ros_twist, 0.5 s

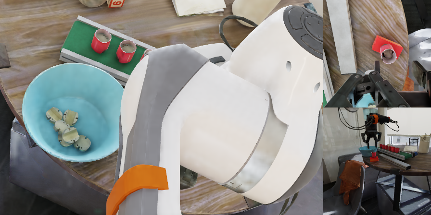R 496 -253 106, -1 1 -100, -89 46 1, 55. Camera 298 0 711, 40 -34 -85, -14 -94 31

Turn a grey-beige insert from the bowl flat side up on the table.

twist: {linear: {x: 0.071, y: 0.104, z: 0.000}, angular: {x: 0.43, y: 0.01, z: -0.50}}
gripper: {position: 0.041}
